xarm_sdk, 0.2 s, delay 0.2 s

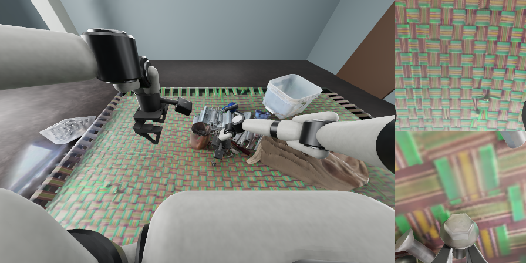R 495 -76 14, -1 0 -100, 30 96 0, 10. L 344 184 348, -2 1 -100, -100 0 2, 89. Base. Camera 63 62 633, 69 -1 -72, 0 -100 1
right.set_servo_cartesian([495.2, -75.7, 13.7, -179.8, -0.2, 162.8])
right.set_gripper_position(95)
left.set_servo_cartesian([344.5, 184.1, 348.4, 179.1, 0.4, -90.2])
left.set_gripper_position(842)
base.move(0.0, 0.0, 0.0)

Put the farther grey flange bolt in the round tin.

right.set_servo_cartesian([491.7, -62.0, 58.1, -181.2, -1.5, 155.7])
right.set_gripper_position(0)
left.set_servo_cartesian([344.4, 183.9, 348.3, 179.2, 0.4, -90.3])
